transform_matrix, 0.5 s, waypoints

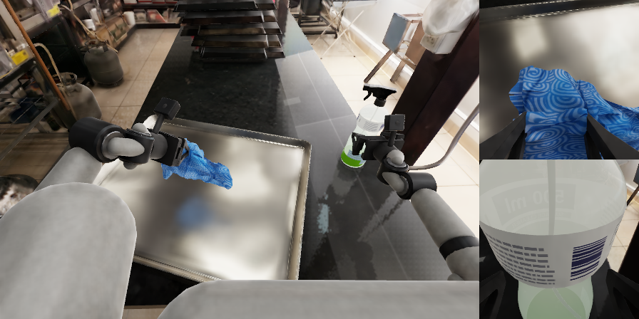R 648 -343 131, 98 3 -19, 3 -100 0, 89. L 519 220 190, 65 -31 -69, -43 -90 1, 48. Base. Camera 65 60 609, 70 0 -71, 1 -100 0
right matrix: 0.188 0.031 0.982 0.648 0.010 -1.000 0.029 -0.343 0.982 0.005 -0.188 0.131; gripper: 0.089
left matrix: 0.629 -0.426 0.651 0.519 -0.288 -0.905 -0.313 0.220 0.722 0.010 -0.692 0.190; gripper: 0.048
base: 0.000 0.000 0.000

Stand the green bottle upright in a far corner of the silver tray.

right matrix: 0.174 0.032 0.984 0.653 0.008 -0.999 0.031 -0.342 0.985 0.003 -0.174 0.137; gripper: 0.022
left matrix: 0.628 -0.425 0.652 0.519 -0.288 -0.905 -0.312 0.220 0.723 0.008 -0.691 0.190; gripper: 0.010
